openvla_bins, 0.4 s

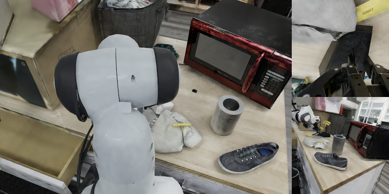R -98 -20 1068, -7 9 99, -99 8 -8, 22. Camera 854, -1 -66 -76

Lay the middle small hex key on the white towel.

128 127 128 128 128 128 65
